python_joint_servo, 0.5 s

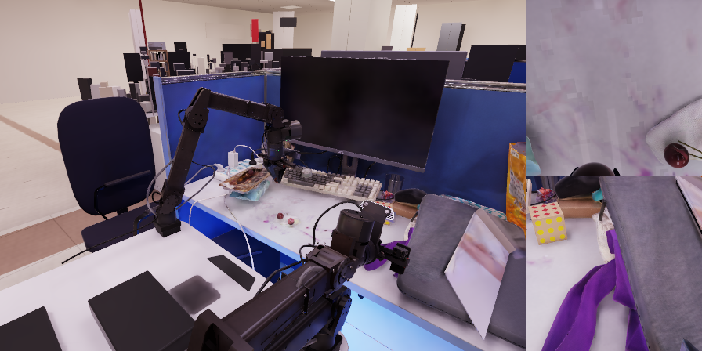R joints 1 5 4 -11 1 1, 244 -293 138, 96 3 -27, 3 -100 0, 88. L joints -21 110 97 -68 -4 -21, 365 155 116, 10 -2 -99, -5 -100 1, 17. Camera -362 -522 554, 64 66 -39, 72 -70 0
right.servo_j([0.023, 0.087, 0.062, -0.200, 0.026, 0.018])
right.gripper.move(0.088)
left.servo_j([-0.368, 1.920, 1.686, -1.193, -0.076, -0.361])
left.gripper.move(0.017)

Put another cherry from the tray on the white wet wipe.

left.servo_j([-0.497, 1.999, 1.712, -1.200, -0.090, -0.641])
left.gripper.move(0.015)
